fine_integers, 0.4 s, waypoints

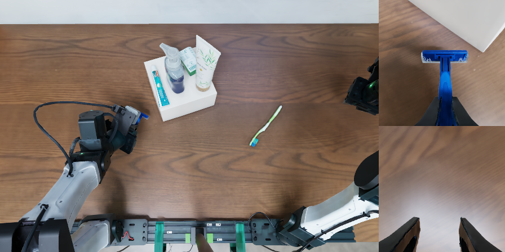R 359 -455 132, 16 -8 -98, -48 -88 0, 31. L 311 205 60, 62 -34 -71, -49 -87 -1, 10. Camera 65 33 788, 32 0 -95, 0 -100 0
35906,-45500,13241,29915,-7614,2665,3121,31058,20515,5996,26566,-7041,10942,1009

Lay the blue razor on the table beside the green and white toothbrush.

35910,-45506,13270,29907,-7612,2666,3172,23172,6840,9862,25720,-8523,10422,294
